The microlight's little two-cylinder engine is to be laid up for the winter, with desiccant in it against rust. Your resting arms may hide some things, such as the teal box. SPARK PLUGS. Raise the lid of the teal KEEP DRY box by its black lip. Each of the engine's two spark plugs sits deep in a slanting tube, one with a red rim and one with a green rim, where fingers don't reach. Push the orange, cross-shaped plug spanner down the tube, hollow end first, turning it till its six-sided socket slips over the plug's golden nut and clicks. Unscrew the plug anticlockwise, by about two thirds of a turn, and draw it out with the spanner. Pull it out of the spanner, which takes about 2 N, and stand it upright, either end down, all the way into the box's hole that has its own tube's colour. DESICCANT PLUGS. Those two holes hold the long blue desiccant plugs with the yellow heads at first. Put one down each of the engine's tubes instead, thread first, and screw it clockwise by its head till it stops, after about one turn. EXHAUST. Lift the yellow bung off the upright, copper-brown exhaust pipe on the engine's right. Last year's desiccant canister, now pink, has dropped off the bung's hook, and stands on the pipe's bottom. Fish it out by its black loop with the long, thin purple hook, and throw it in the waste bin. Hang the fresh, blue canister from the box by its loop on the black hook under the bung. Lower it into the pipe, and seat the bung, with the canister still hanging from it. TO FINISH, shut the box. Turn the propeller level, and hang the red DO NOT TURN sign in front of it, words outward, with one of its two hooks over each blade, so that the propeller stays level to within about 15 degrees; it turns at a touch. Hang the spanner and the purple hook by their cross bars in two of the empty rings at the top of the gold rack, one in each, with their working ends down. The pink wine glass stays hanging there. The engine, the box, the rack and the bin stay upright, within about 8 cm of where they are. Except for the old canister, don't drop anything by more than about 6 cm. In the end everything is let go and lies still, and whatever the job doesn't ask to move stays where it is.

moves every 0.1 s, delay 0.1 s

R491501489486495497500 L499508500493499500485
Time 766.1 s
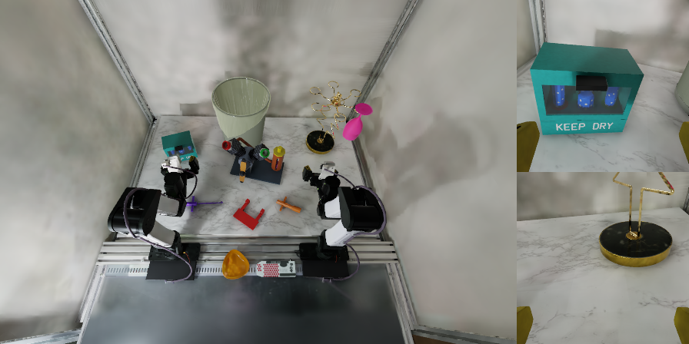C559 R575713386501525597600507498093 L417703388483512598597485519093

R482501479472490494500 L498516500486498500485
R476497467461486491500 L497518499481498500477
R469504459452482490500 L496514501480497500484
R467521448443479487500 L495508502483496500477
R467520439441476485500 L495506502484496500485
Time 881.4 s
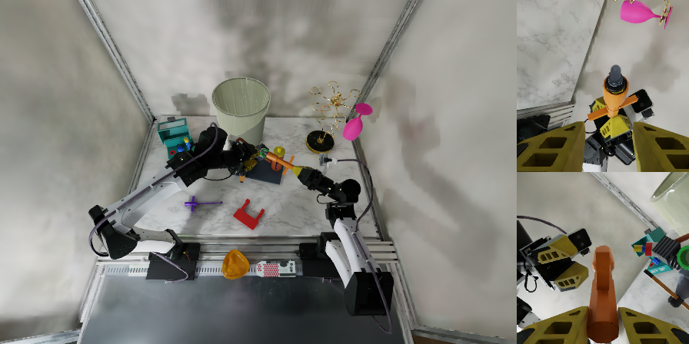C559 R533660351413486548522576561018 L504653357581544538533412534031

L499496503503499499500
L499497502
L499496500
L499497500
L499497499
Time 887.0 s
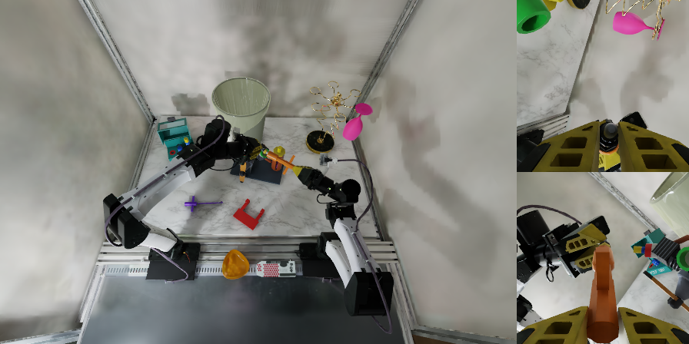C559 R533659352414486549522576561018 L506656369582542539531410532011

L460516499505503516490
L450521496507503520490
L435523495510502524490
L425523493512502527490
L419528492512501530490
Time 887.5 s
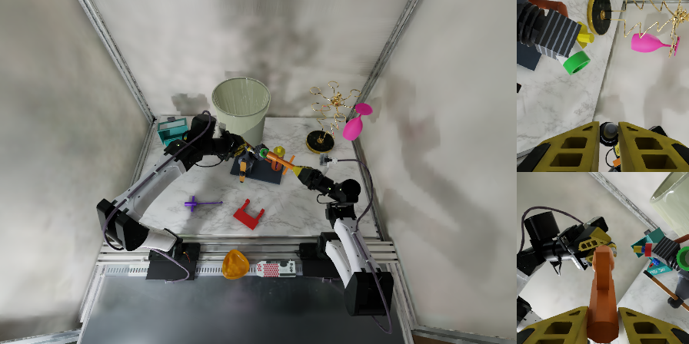C559 R533660351414486548522576561018 L489659374574551544545414524011

L418535493511500532490
L418540498512498534490
L417540502512497534490
R502512506500514491490 L418538508514496535490
R504523512500527482490 L418534513515495536490
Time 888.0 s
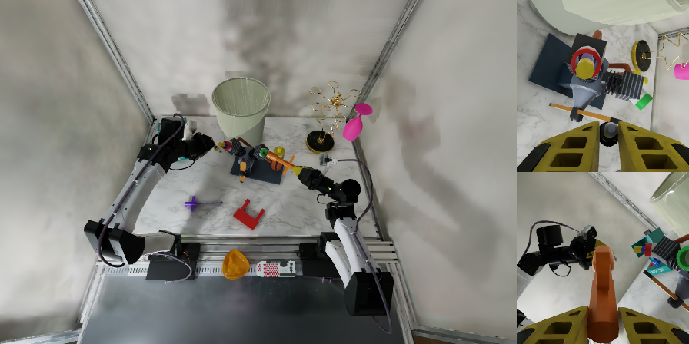C559 R533660352414487549523576561018 L458666379552561560570429512011

R509532513499534468490 L421533518516494537490
R518540519497538457490 L422529525518493537490
R522538520498535454490 L425530528518493537490
R523536516499529453490 L426530530517492538490
R522525511502522454490 L430533531516492537490
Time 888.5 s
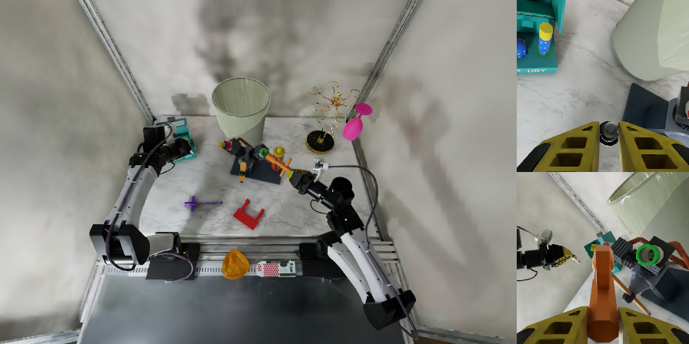C559 R531667351432516572565557549018 L426680388517563576592463510011

R519513509505517455490 L433536533514492537490
R512503508509512459490 L438545531511492531490
R507496507511508462490 L443549529509492526490
R494490509511503471490 L456545525506494518490
R482484511511498479490 L468539521504496513490
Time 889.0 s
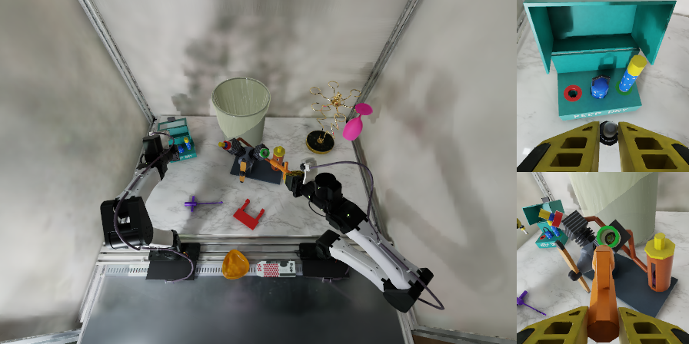C559 R530669351449538577586518547018 L404702400491558581598493516011

R486497517507500485490 L479531516501497508490
R494509521503503489490 L485531510499498505490
R501505518503504494490 L488523503498498504490
R502496513505503498490 L491514499498498503490
R502490510506503500490 L493505496499498503490
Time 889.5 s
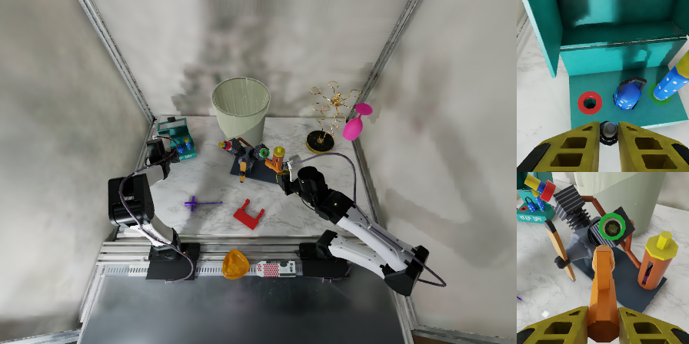C559 R525674355454548575587505550018 L401712405489558581599497516011

R502487508507503501490 L494504495499498503490
R502487508506503501490 L494505495499498503490
R502487508506503502490 L494505495499498503490
R501489506505502502490 L494506494498498502490
R500491505504501502490 L496507494498498501490
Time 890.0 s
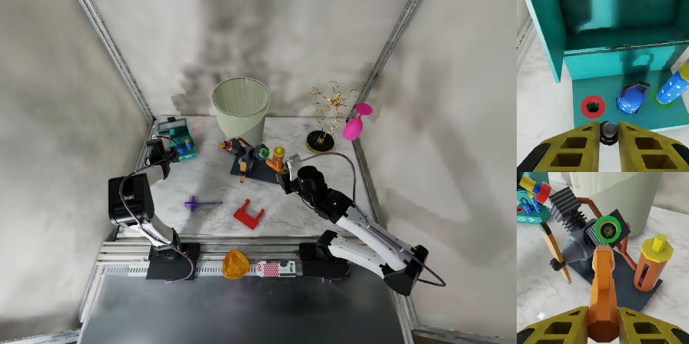C559 R525673356455546577587504548018 L399711406487557581599499517011

R501494503503501501490 L498506495
R501497502 L500504497
hold
hold
hold
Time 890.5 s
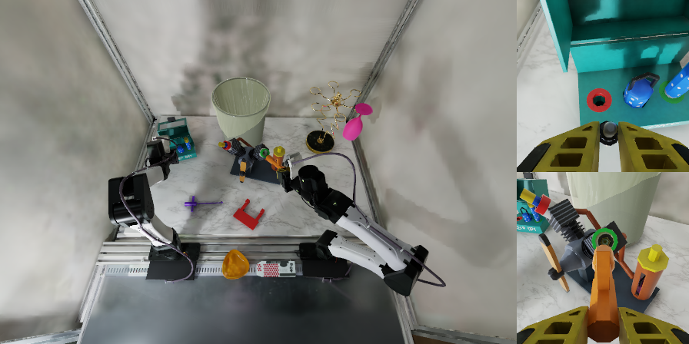C559 R526671357456543579588503548018 L399713404485558580598500519011

hold
L498499505500501500490
L496499511500502500490
L493499516500503500490
L491497521501504500490
L495492519502504500490
L498491519502505499490
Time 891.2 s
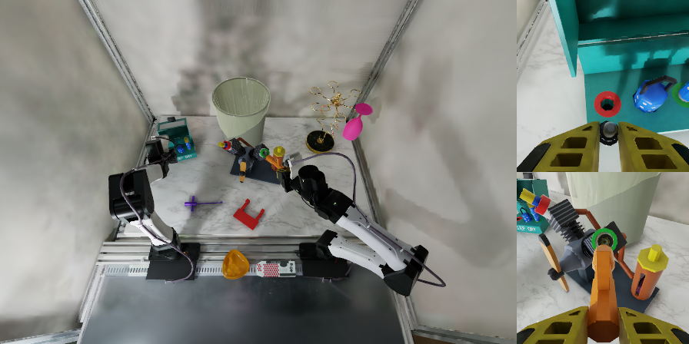C559 R526671357456543579588503548018 L395715407484559579598501519011

L499492518502505499490
L498494518501505499490
L499495514500504499490
L501497512500504499490
L501500512500504498490
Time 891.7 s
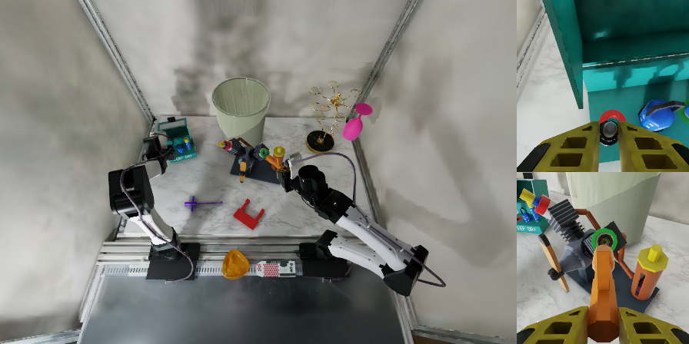C559 R526671357456543579588503548018 L394714411485558580599501517011

L501502510500504498490
L501503509500504498490
L502500509501503499490
L502497509501503499490
L502495509502503499490
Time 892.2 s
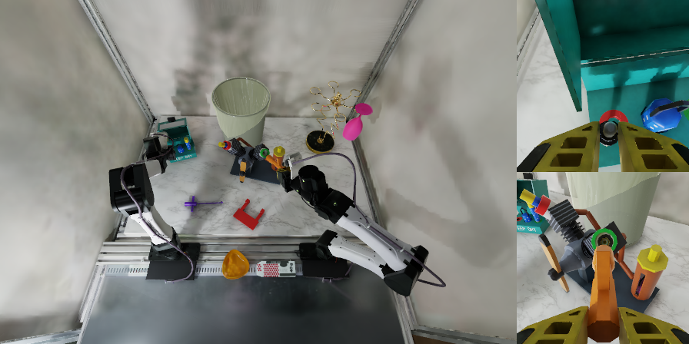C559 R526671357456543579588503548018 L393717411487560579599501516011

L502494510502503499490
L502493510502503499490
L502493510502503499490
L502494508502502499490
L502497504
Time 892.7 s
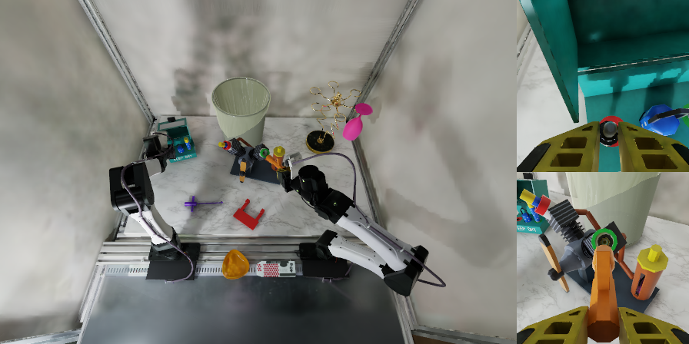C559 R526671357456543579588503548018 L394715413488558580599501514011

hold
hold
L500501502
L500503502
L500505502499500500490
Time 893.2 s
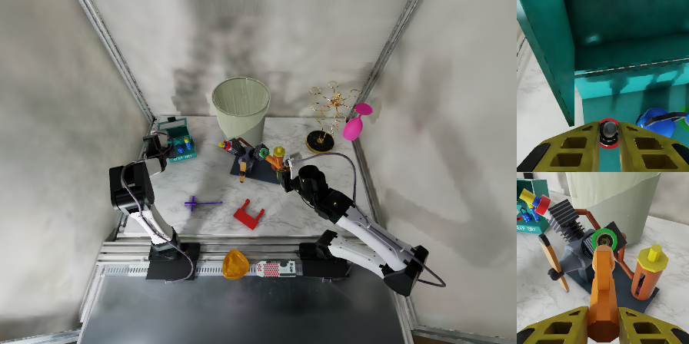C559 R526671357456543579588503548018 L394715414489558580599500513011

L499506502
L499506502499500500490
L499507501
L499507501498500500490
L499507501
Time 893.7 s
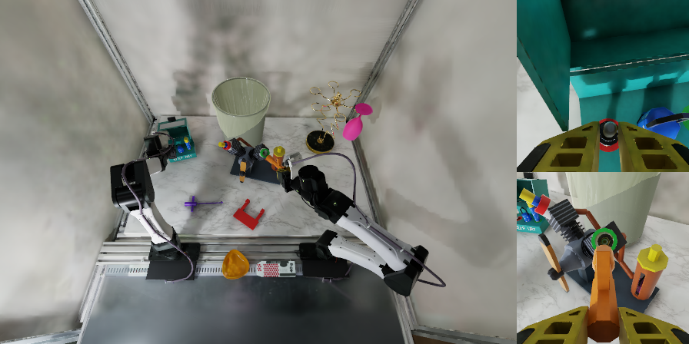C559 R526671357456543579588503548018 L394718415490560579599499513011

L499504500
L499504499
L499503498
L499503498
L499503498
L499503498
L499503498
L499503498
L500503498
L500502498
L500502499
L500502498
L500502499
L500502499
L500502499
L500502499
L500502499
L500502499
L500502499
L501502499
L501501499
hold
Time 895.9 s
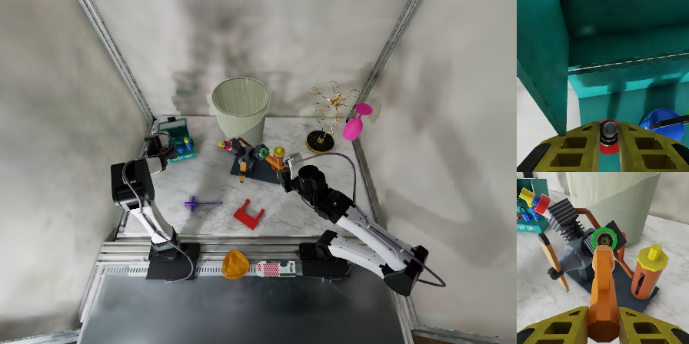C559 R526672357456543579588503548018 L394719415490561579599499513011

hold
hold
L500500499500500499514
L500500499500500499509
L500500500500500500506
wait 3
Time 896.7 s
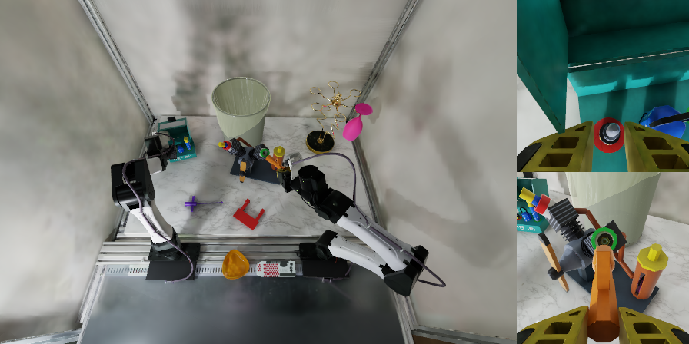C559 R526672357456543579588503548018 L394720415490561579599499513019

hold
L502494493499500499500
L503488486498500499500
L501481480497498499500
L498473476498495499500
L496465479501490500500
L495466482502486500500
L510475487502484500500
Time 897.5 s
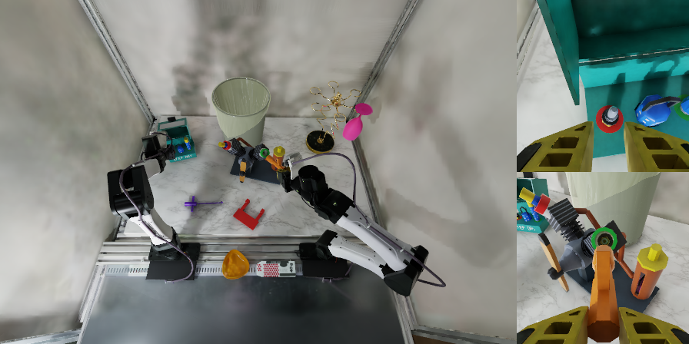C559 R526672357456543579588503548018 L393711409485560579598500518019

L526483492501485499500
L540489496501487499508
L537491496501487499508
L520491494501487499505
L513489496501491499500
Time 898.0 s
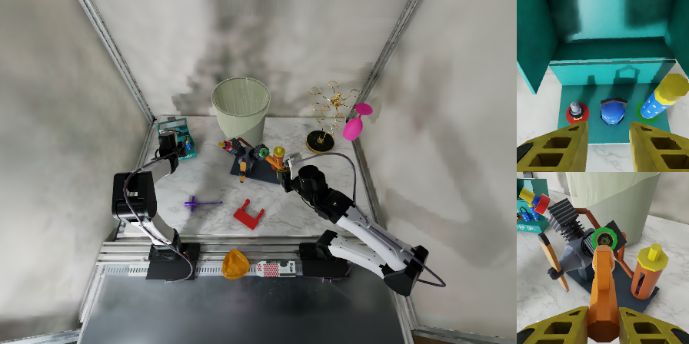C559 R526672357456543579588503548018 L407708410477558578596501527027

L511488498501494499500
L514487500501497499500
L517486502
L514485503502499499500
L511484504
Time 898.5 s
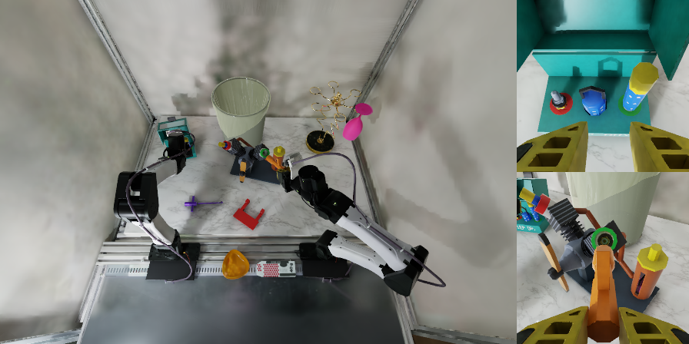C559 R526672357456543579588503548018 L412709409475559577595501530027

L510484505503499500500
L510484505
L510485506502500500500
L510485506
L507485505
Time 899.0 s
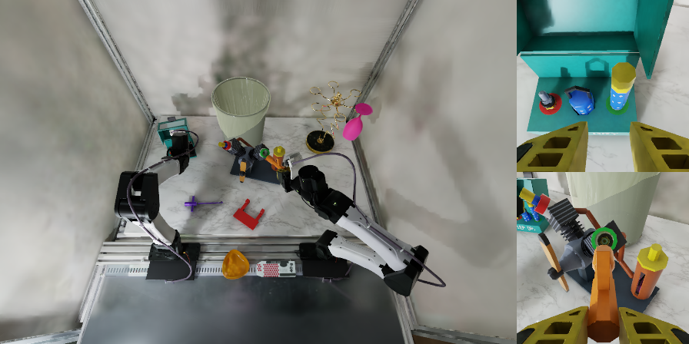C559 R526672357456543579588503548018 L416707410476557578596501529027

L504489503
L502491502
L502491502
L502491502
L502491502
L502492502
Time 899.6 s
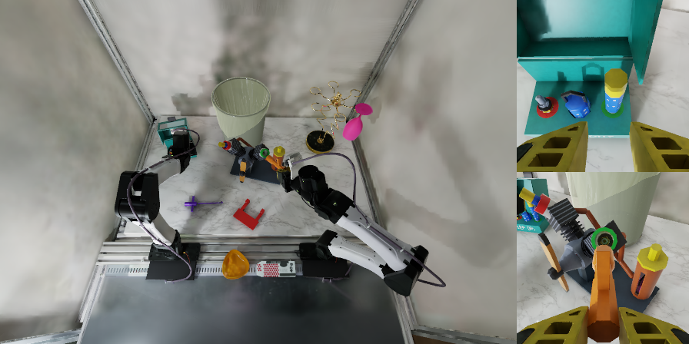C559 R526672357456543579588503548018 L417706411476557578596501529027

L501495501
L500497500
L500498499
L500497500
L500497500
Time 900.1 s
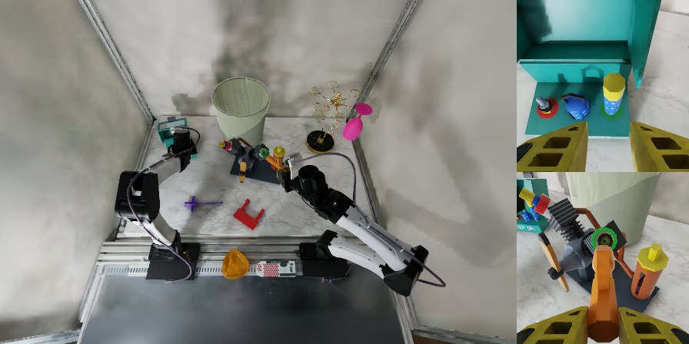C559 R526672357456543579588503548018 L417705411475557578595501530027

L500497501
L501497501
L500497501
L500497501
L500497501
L500497501
L500497501
L500497501
L500497501
L500498500
L500498500
hold
L500498500
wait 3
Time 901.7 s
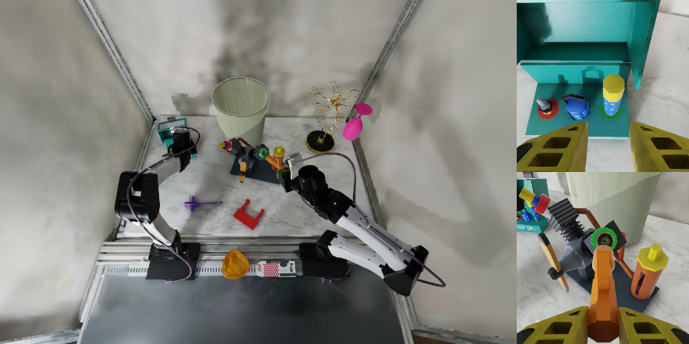C559 R526672357456543579588503548018 L417705411475557578595501530027

hold
R498497503
R496494506
R495493509500501500490
R493490510
R493485511501501501490
R494484509
R495485508501501501490
R494489508
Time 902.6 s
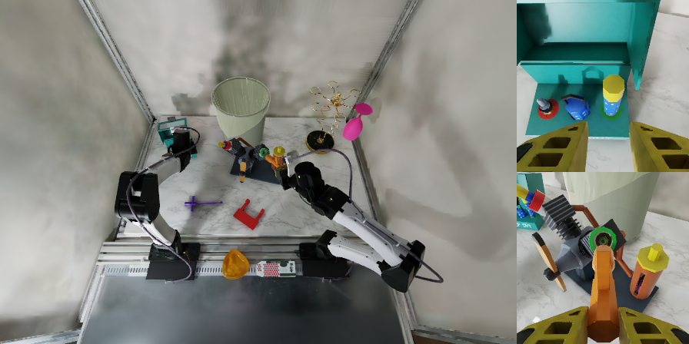C559 R524672360458546578588502547018 L417705411475557578595501530027

R494491508
R496492506
R497489505
R497487504
R497487504
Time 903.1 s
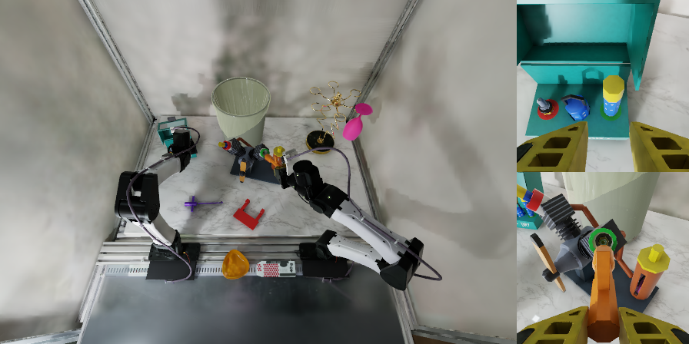C559 R524673361458547578589502546018 L417704411475557578595501530027

R497488504
R497490503
R498494502
R498497501
R499498501
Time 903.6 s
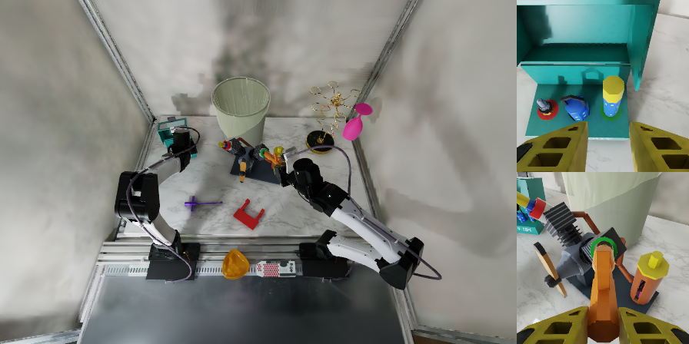C559 R523670362458546578589502546018 L417704411475557578595501530027

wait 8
R499501502499500499490
R498503503
R497505503498500498490
R498507503
R500507501
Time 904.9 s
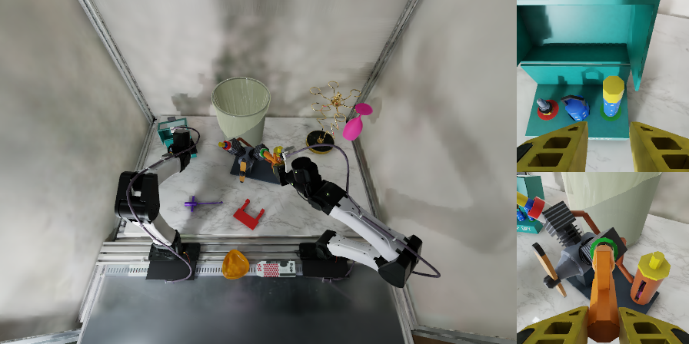C559 R522671363459547578589502546018 L417704411475557578595500530027

R501508499498500498490
R502510497
R502512497498500498490
R501513498497500497490
R500514499497500497490
R499513501495500496490
R498512502494500495490
R498510503492500494490
R500507502490500494490
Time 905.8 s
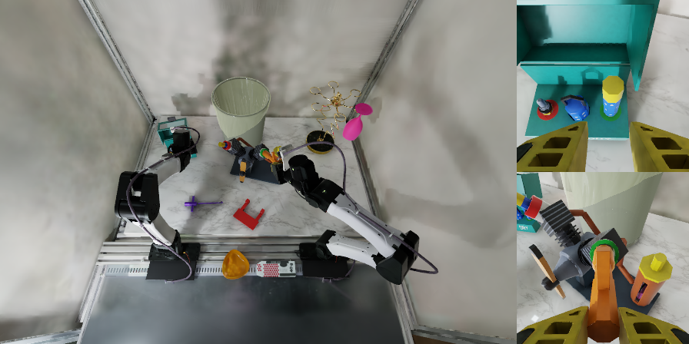C559 R521672365460549577589501546018 L417704411475557578595500530027

R501507499491500494490
R501506498491500495490
R501505499490500495490
R501505499491500496490
R501504499491500496490
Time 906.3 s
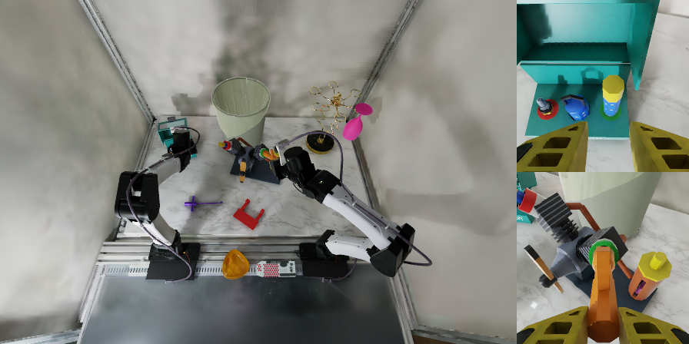C559 R520671367463557573589499545018 L417705411475557578595500530027

R501503499490501496490
R501503499491501496490
R501503499491501496490
R501502500491501496490
R501502499491501497490
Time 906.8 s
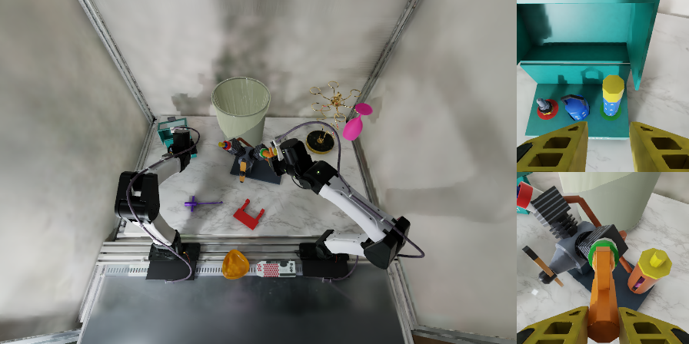C559 R519670368466564569589499545018 L417705411475557578595500530027

R500504501492501497490
R500505502493501498490
R500505501495501498490
R500506502496501499490
R500507502497501500490
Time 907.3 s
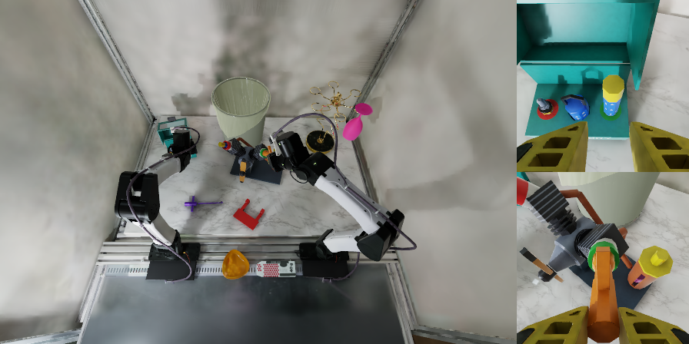C559 R518669370468569565589499545018 L417705411475557578595500530027

R499507503497501500490
R498507504
R497507506
R497507506
R498505504
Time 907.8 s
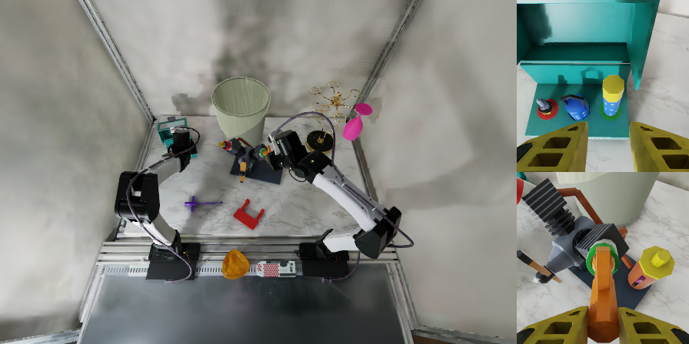C559 R517671372469570564589499545018 L417705411475557578595500530027

R499504502
R499502501
R499502500
R500502500
R500502500
R500502500
R500502500
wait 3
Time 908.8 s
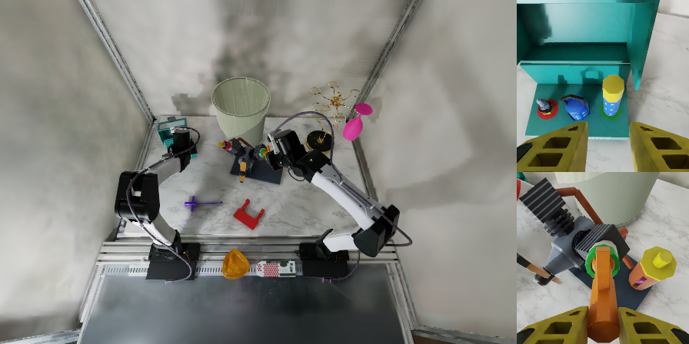C559 R517672373469571563590500544018 L417705411475557578595500530027

R500501500497506505490
R499502501494511510490
R499503502492516515490
R499504502491518517490
R499504502491519518490
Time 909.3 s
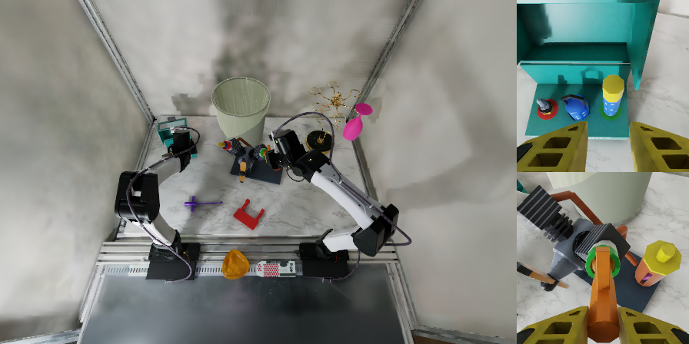C559 R517672373469571563594513532018 L417705411475557578595500530027

R498505502491520518490
R498506503490520518490
R498507504490520518490
R498507504490520519490
R498507504491521519490
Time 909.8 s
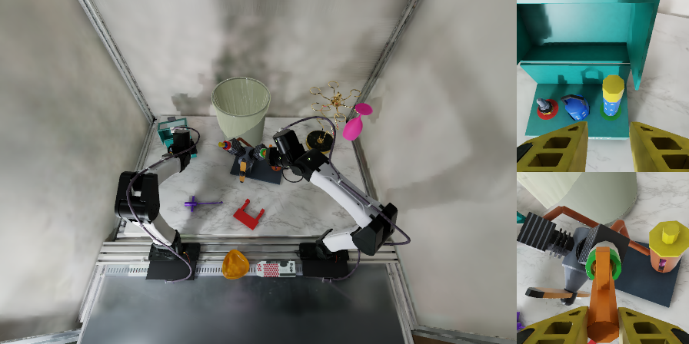C559 R516673374468571563593536506018 L417705411475557578595500530027

R498507504491521519490
R498507504491521519490
R497508505491521519490
R500500500500500500490
R500500500500500500490
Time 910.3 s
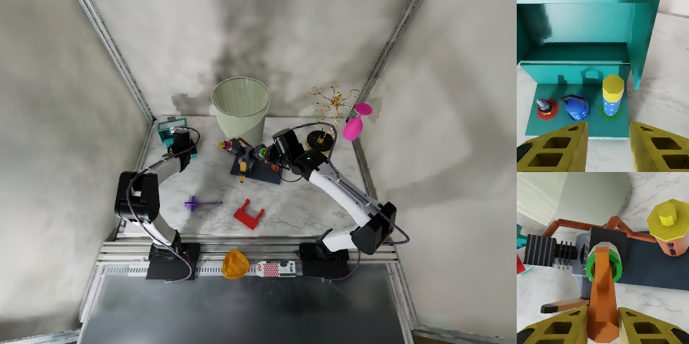C559 R516673374468571563586549488018 L417705411475557578595500530027

hold
hold
R500500500507485486490
R500500500514471473490
R500500500520459461490
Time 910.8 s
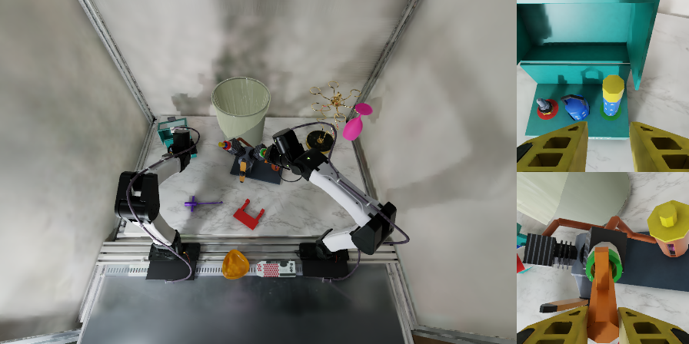C559 R516673374468571563589545494018 L417705411475557578595500530027

R501499500523452455490
R501499500525449452490
R500499499525447451490
R500499499526445449490
R500498499526445449490
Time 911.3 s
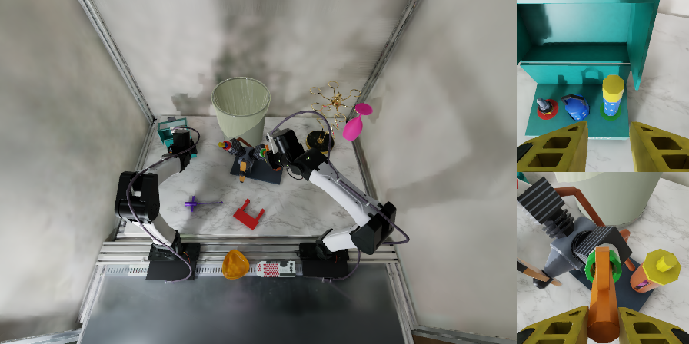C559 R516673374468571563582488556018 L417705411475557578595500530027

R501498499526445449490
R501498499526445449490
R501498498526446449490
R501498499527446449490
R501498499527446449490
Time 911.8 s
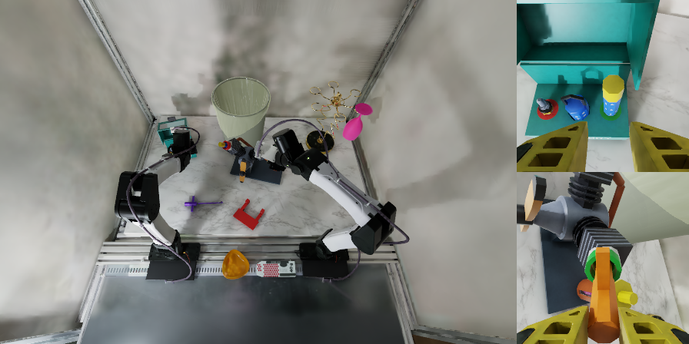C559 R516673374468571562512438578018 L417705411475557578595500530027

R501498498527446449490
R501498498527446449490
R501498498527446449490
R501498499520460463523
R501498499513475476523
